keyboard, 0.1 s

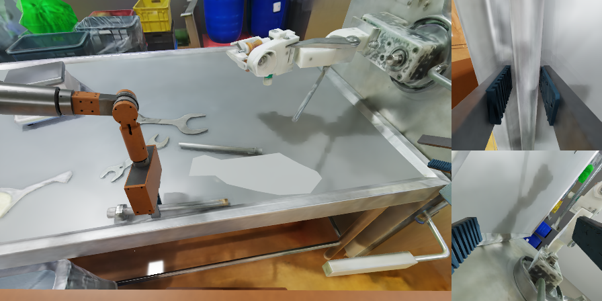R 504 389 356, -37 48 79, -65 -74 15, 88. L -194 543 291, 3 98 -20, -13 21 97, 28. Base. Camera 567, 0 73 69, 100 0 0

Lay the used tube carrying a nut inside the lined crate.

L> x28
